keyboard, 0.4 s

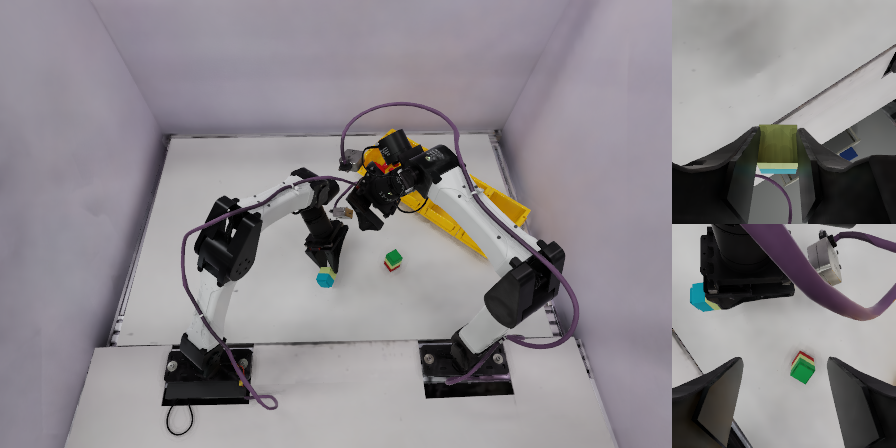R 75 719 460, -54 82 20, 46 9 89, 67. L -15 872 396, 38 84 -39, 83 -49 -25, 31. Camera 947, 0 86 51, 100 0 0

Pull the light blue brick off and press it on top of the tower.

R> r1 L> d16 r26 w26 k21 q25 j5 x31
